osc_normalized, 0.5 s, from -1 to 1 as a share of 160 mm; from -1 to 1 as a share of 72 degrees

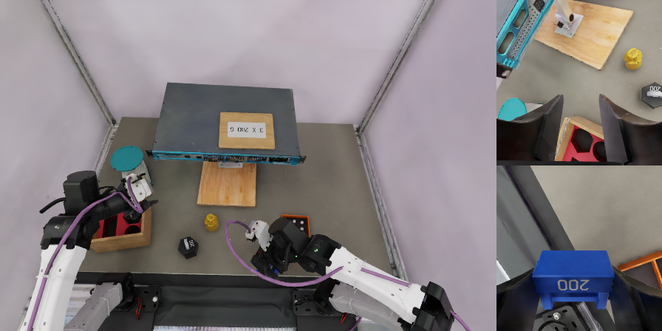R 99 -124 94, 16 54 -82, 88 -46 -13, 74. L 237 219 265, 62 -66 -42, -79 -49 -38, 45. Camera -140 -46 964, 57 -1 -82, 2 -100 3

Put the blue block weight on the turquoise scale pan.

[0.125, 0.082, 0.072, 0.022, 0.248, -0.424, 0.26, -0.290, -0.493, -0.145, 0.153, -0.227, -0.389, 0.00]
